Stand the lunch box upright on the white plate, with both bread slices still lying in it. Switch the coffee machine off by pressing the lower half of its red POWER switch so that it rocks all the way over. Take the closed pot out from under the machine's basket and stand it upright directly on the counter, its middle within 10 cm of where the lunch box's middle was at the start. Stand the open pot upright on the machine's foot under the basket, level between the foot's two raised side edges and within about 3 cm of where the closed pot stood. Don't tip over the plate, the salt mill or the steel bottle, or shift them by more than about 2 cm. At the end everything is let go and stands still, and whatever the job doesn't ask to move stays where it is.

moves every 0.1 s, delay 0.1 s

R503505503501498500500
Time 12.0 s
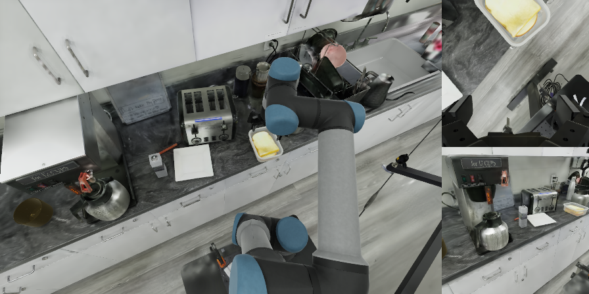C559 R536668364501600501591500458085

R506510507501496500500
R515524516503490500488
R522534523505486499488
R530547530507481499477
R532551533507480499488
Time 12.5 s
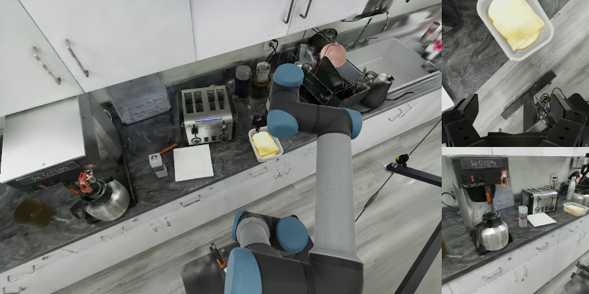C559 R545681374501600510597502476068

R533554535507478500477
R533554535507478500488
R533554535507478499477
R533555534506479499488
R530551531506480499479
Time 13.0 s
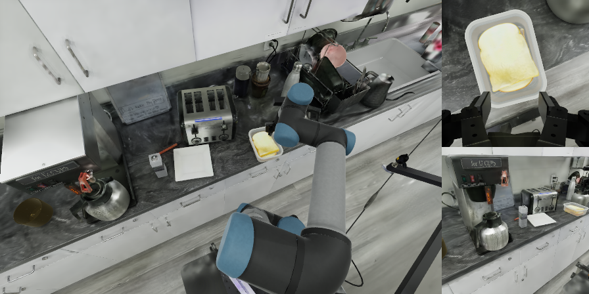C559 R558702389497598520600501508039

R528547528505482500490
R519534520504487500488
R513524513502491500500
R505512504501496500500
R502507500
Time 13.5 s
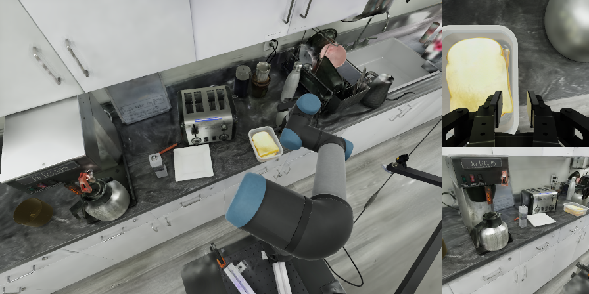C559 R567715399494596526596499527026

R499504497
R499503498
R499503498
R499502498
R499501498
